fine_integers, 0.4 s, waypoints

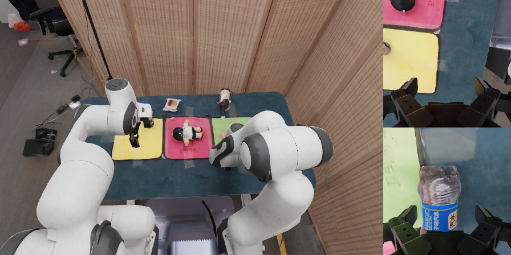R 357 -208 36, -1 0 -100, -100 9 1, 85. L 356 230 303, 1 0 -100, -99 -14 -1, 85. Camera -133 17 1120, 55 -3 -83, -2 -100 2
35707,-20760,3591,21169,-23176,-111,8485,35643,23018,30274,-23690,20582,-79,8465

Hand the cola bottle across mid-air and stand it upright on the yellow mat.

36725,-20641,2304,21119,-23336,-21,4230,35643,23001,30274,-23678,20585,-59,8467
